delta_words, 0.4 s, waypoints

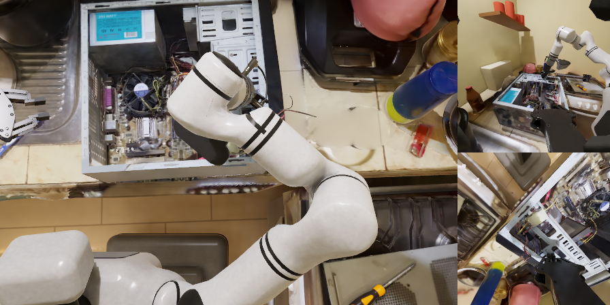R 48 750 254, 22 93 30, -77 -2 63, 7. L -314 654 190, 86 44 28, 31 0 -95, 23. Camera 928, 1 98 18, 100 -1 0

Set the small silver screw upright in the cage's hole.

R left 2 up 3 near 2 tipleft 1 open 13 L tipaway 0 open 1
